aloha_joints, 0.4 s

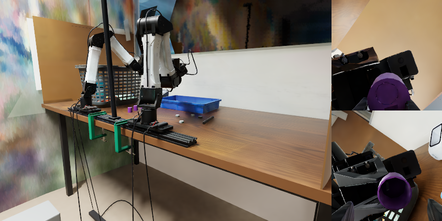R joints 14 93 21 78 -39 62, 335 -58 220, 60 79 9, 48 -27 -83, 54. L joints -16 102 57 25 70 -109, 353 -15 226, 4 -99 -13, 60 -8 79, 25. Camera -519 -792 242, 74 64 -20, 66 -75 0
[-0.281, 1.780, 0.993, 0.440, 1.226, -1.895, 0.25, 0.241, 1.622, 0.375, 1.368, -0.675, 1.090, 0.55]

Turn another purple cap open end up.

[-0.281, 1.780, 0.993, 0.440, 1.226, -1.894, 0.19, 0.278, 1.683, 0.433, 1.384, -0.627, 1.074, 0.55]
